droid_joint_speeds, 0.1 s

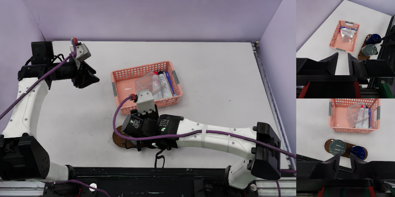R joints 73 91 76 -45 42 45, 194 17 182, 75 17 -64, 26 -97 4, 37. L joints 5 82 77 -42 57 42, 351 203 265, 43 -80 -41, -88 -47 0, 33. Camera -167 0 952, 52 1 -86, 0 -100 -1

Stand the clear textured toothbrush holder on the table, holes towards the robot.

[-0.53, 0.08, 0.13, 0.17, -0.64, -0.71, 0.57, 0.00, 0.00, 0.00, 0.00, 0.00, 0.00, 0.61]
